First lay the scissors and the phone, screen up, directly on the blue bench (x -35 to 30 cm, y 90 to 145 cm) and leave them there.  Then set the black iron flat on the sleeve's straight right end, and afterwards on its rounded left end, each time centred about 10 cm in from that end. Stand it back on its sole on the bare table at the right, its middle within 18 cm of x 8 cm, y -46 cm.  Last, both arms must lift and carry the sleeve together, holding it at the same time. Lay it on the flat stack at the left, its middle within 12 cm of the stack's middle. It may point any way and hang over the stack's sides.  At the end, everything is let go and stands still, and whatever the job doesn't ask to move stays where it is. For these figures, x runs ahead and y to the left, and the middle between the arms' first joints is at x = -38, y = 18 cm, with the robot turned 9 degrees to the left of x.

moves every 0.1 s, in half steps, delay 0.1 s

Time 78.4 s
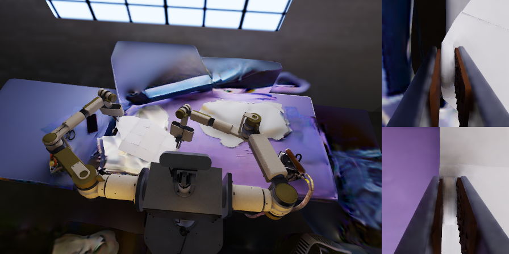C561 R484814387482591462409500542008 L375816440500600500599500487009

R490514499 L491514507
R490514499500502500492 L491514509
R492514499 L491514507
R492512499 L491512507
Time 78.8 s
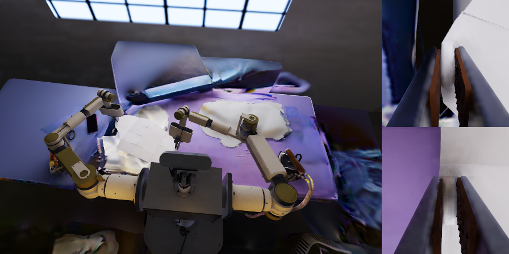C561 R482817387482591462410500543008 L373819442500600500599500486009

R492510499500502500492 L491510507500502500492
R494510499 L492510505
R496510498 L494510504
R496508498 L494508504
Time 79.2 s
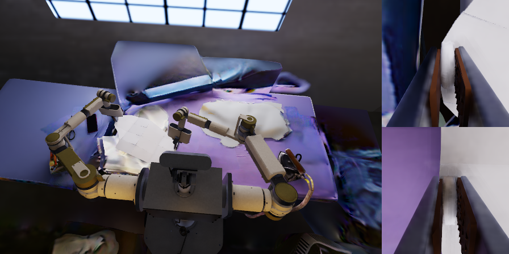C561 R480819386481591462410500543008 L371821443500600500599500485009

R496508500500502500492 L494506504
R496508500 L496506504
R496506498 L496506502
R496504498 L496504502500502500492
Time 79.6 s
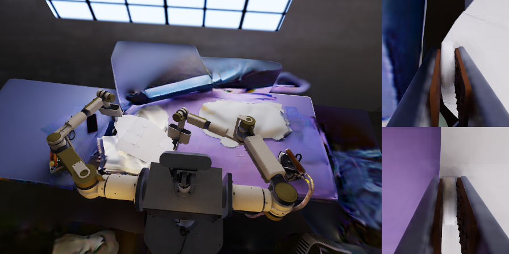C561 R480821386481591462410500544008 L370823444500600500599500485009

R498504500 L496504502
R498504500 L498506502
R498504500 L498504502
R498504500 L498502502
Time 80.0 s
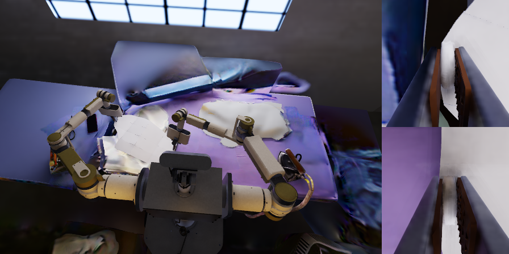C561 R479821386481591462410500544008 L369823444500600500599500484009

R498504500 L496504502
R498504498500502500492 L498504502
R498504500 L498502502
R498504500 L496504502
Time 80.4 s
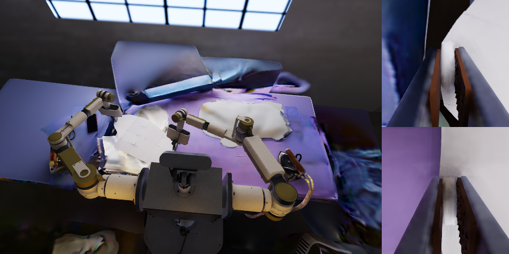C561 R478822386481591462411499545008 L369824445500600500599500484009

R498504500 L496504502
hold
R498504500 L498502502
R498504498 L498504502500502500492
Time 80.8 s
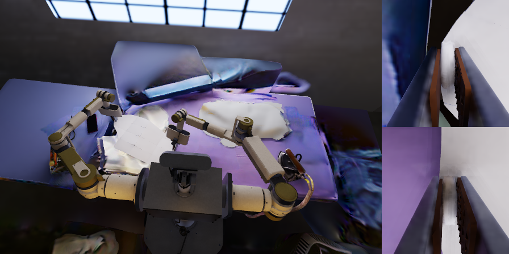C561 R478823386481591462411499545008 L368825445500600500599500484009

R498502498
hold
hold
hold
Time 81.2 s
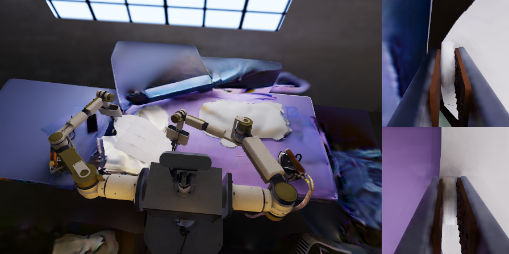C561 R477823386481591462411499545008 L368825445500600500599500483009

hold
hold
R500500500500502500532 L500500500500500500532
R500498500500502500532 L500498500500500500532
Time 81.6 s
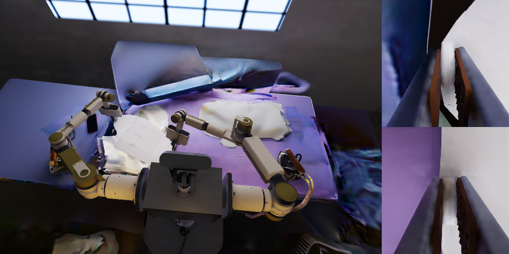C561 R477823386480591463411500546024 L368825445500600500598500482024

R502474502500498500515 L498474500500498500516
R502450500 L498450500
R512432499 L488430497
R526420498 L477420492
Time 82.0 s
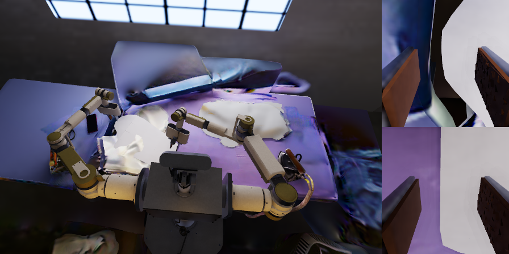C561 R478814385481591462411500545040 L367817445500600499599500483040

R538420497 L465420489
R546424494 L457422486
R544430494 L459428485
R542436496 L463436487
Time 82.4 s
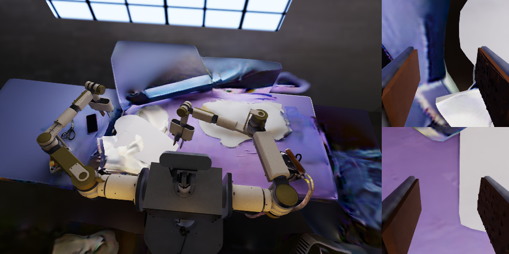C561 R487798383481591462411500545040 L358800441500600500599500483040

R524464500 L479464494
R506492501 L494490501
hold
hold
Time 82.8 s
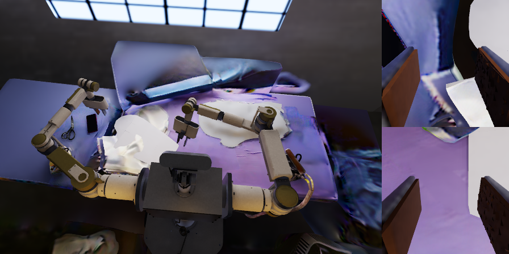C561 R490793384480591463411500546040 L355795441500600500599500484040

hold
hold
hold
hold
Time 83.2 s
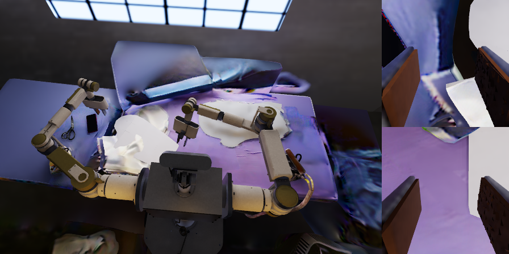C561 R490793384480591463411500546040 L355795441500600500599500484040

hold
hold
hold
hold
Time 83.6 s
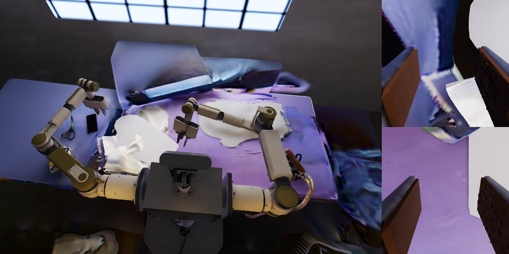C561 R490793384480591463411500546040 L355795441500600500599500484040

hold
hold
hold
hold
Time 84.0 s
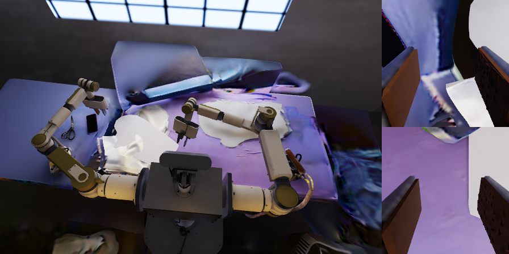C561 R490793383480591463411500546040 L355795441500600500599500484040

done
